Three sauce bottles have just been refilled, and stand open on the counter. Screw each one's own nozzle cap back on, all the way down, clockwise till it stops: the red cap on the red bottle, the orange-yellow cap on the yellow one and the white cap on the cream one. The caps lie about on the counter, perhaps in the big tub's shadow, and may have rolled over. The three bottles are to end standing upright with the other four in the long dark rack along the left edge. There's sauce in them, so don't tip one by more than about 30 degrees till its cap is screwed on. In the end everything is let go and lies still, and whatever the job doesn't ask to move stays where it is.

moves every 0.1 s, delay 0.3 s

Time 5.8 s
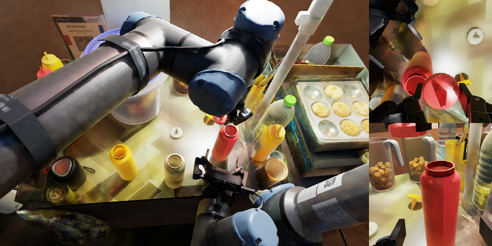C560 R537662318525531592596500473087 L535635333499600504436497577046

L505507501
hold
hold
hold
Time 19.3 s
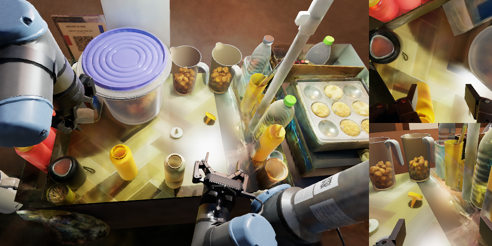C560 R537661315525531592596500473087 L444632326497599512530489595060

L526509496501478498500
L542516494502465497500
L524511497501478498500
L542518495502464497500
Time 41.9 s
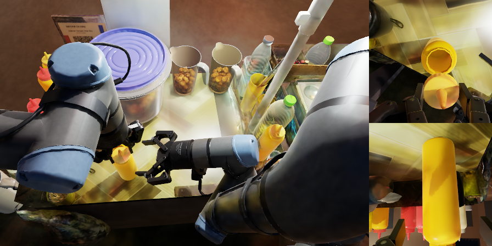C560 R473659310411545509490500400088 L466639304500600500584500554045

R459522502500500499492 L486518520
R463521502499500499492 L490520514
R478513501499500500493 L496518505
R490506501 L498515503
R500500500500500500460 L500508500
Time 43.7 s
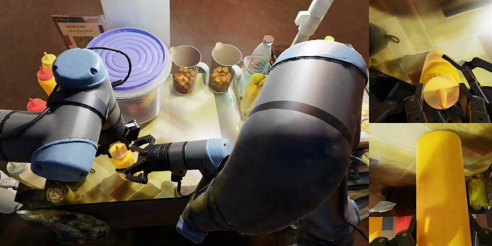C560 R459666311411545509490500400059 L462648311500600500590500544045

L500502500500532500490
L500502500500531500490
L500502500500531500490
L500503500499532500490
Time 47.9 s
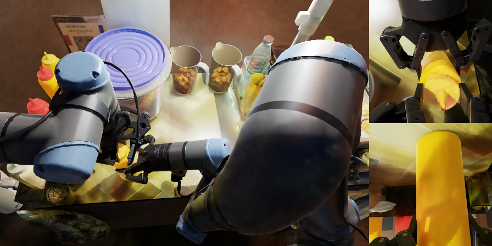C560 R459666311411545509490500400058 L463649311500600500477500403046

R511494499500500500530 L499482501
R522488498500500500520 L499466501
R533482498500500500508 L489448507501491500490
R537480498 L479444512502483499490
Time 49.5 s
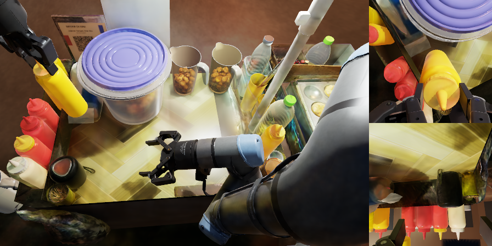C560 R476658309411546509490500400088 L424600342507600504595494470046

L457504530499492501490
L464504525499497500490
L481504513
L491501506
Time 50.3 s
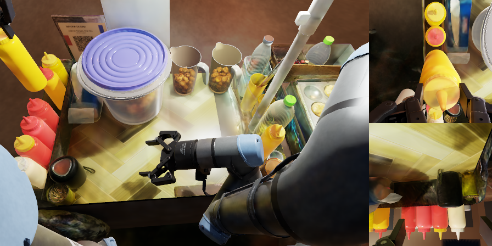C560 R476658309411546509490500400088 L397597359500600500600500507046

L499507501
L499515502
L499523502
L499524501
L500531500
L500536499
L500546499
L500550500
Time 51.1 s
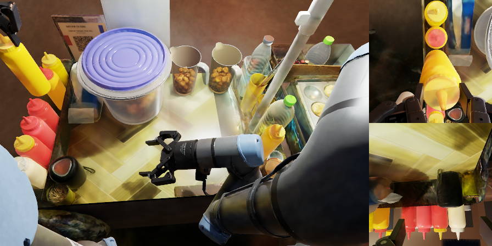C560 R476658309411546509490500400088 L397604360500600500600500507046

L500555500
L500556500
L500556500
L500554500
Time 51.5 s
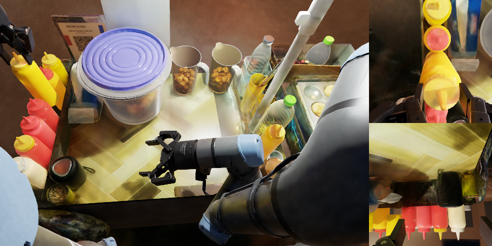C560 R476658309411546509490500400088 L397620360500600500600500507046

L500543500
L500533499
L500517500
L500509500
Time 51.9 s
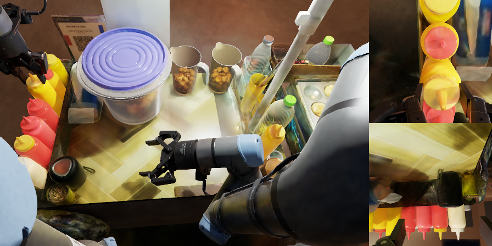C560 R476658309411546509490500400088 L397642360500600500600500507046

L500502500500499500514
L500501500500499500514
L500501500500499500514
L500500500500500500510
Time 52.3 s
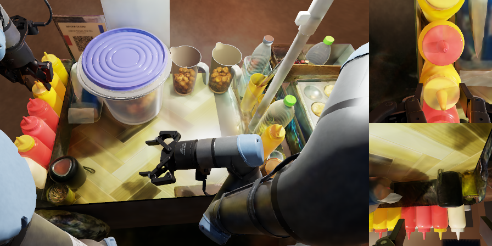C560 R476658309411546509490500400088 L397646360500600500600500507046

hold
hold
L500487500
L500474499
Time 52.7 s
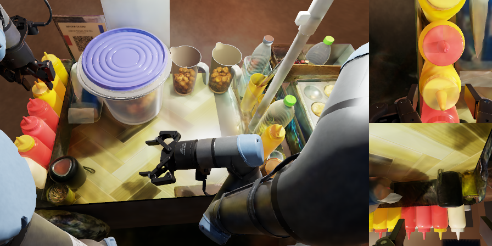C560 R476658309411546509490500400088 L397646360500600500600500508060

L500454500500500500511
L500445500500500500511
L500449500500500501527
L500462500500500501517
L500482500500500500516
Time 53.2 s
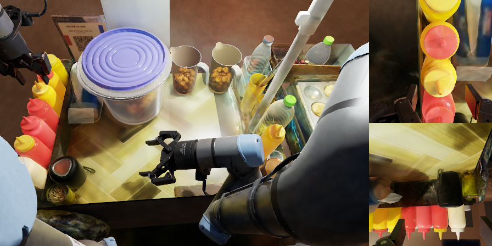C560 R476658309411546509490500400088 L397633360501600499600500508070

L500491500
hold
hold
hold
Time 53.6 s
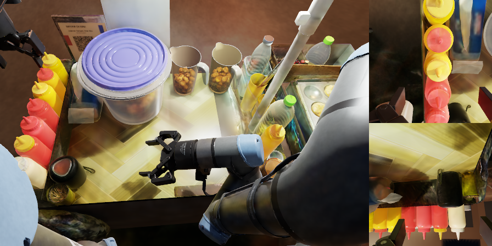C560 R476658309411546509490500400088 L397624360500600499600500508087

hold
hold
hold
hold
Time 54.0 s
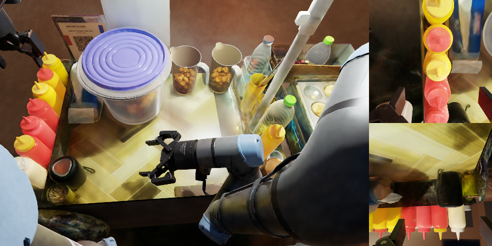C560 R476658309411546509490500400088 L397624360500600499600500508087

hold
hold
hold
hold
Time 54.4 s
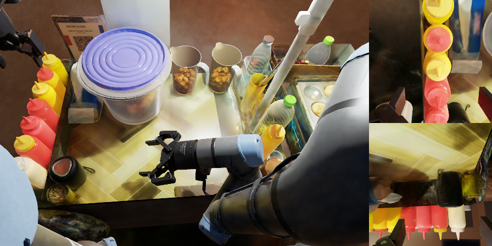C560 R476658309411546509490500400088 L397624360500600499600500508087

hold
hold
hold
hold
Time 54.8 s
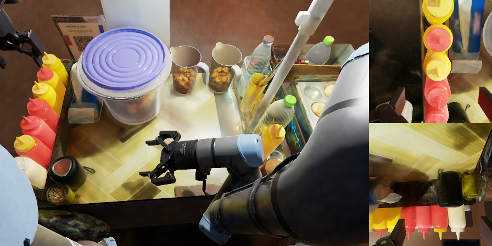C560 R476658309411546509490500400088 L397623360500600499600500508087

done
